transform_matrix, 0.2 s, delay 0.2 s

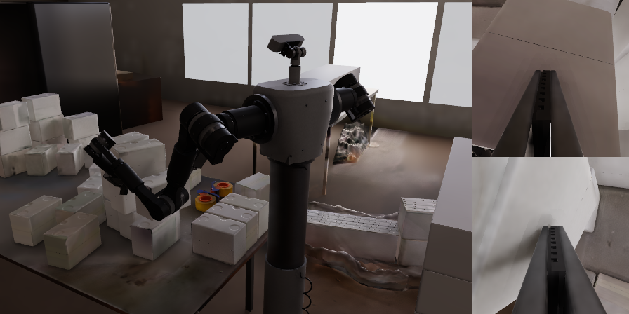R 477 183 317, 12 60 -79, 50 -73 -47, 0. L 457 434 325, 0 -63 -77, 95 25 -21, 0. Camera -1026 1155 1064, 72 -61 -34, -65 -76 0
right matrix: 0.858 0.499 0.123 0.477 0.338 -0.729 0.595 0.183 0.387 -0.469 -0.794 0.317; gripper: 0.000
left matrix: -0.325 0.946 -0.002 0.457 0.733 0.250 -0.633 0.434 -0.598 -0.207 -0.774 0.325; gripper: 0.000

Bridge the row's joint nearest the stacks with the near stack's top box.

right matrix: 0.853 0.503 0.137 0.430 0.361 -0.759 0.542 0.157 0.376 -0.413 -0.829 0.353
left matrix: -0.263 0.964 -0.051 0.483 0.707 0.156 -0.690 0.402 -0.656 -0.217 -0.722 0.357
